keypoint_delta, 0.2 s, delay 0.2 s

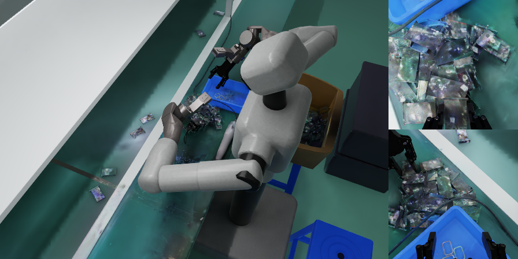R 96 1109 1078, -60 74 -30, -45 0 89, 69. L -8 1186 879, 25 86 45, 67 19 -72, 34. Camera 1236, 0 81 58, 100 0 0

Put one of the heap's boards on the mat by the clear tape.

R500500500502500496498500504 L499483501478494522523507474
